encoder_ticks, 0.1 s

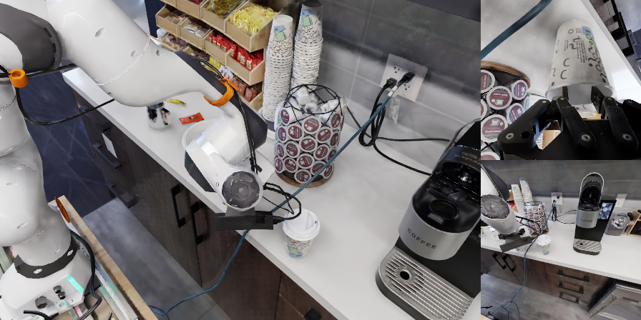R joints -18 7 -12 -143 71 131 -139, 466 -124 112, 45 54 -71, -76 64 0, 38. Camera 13 -649 863, 48 55 -69, 75 -66 0
1838,2122,1908,424,2857,3536,461,38

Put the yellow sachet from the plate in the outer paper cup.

1839,2118,1907,421,2856,3536,463,38
